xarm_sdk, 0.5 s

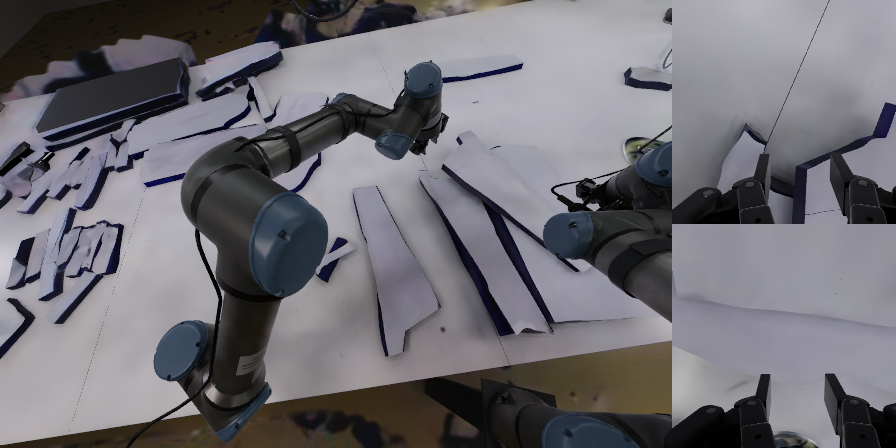R 522 -534 177, 33 -35 -87, 70 72 -2, 39. L 705 -116 173, 36 -23 -91, 67 -62 42, 43. Camera 75 -3 763, 45 19 -88, 21 -97 -10
right.set_servo_cartesian([521.7, -533.5, 176.8, -178.4, 29.0, 136.6])
right.set_gripper_position(377)
left.set_servo_cartesian([705.2, -115.5, 173.4, 155.3, -4.1, 49.1])
left.set_gripper_position(413)

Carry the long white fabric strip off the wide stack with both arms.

right.set_servo_cartesian([483.0, -516.7, 177.4, -188.3, 21.1, 93.7])
right.set_gripper_position(850)
left.set_servo_cartesian([736.3, -152.4, 169.5, 155.1, -15.9, 25.0])
left.set_gripper_position(850)
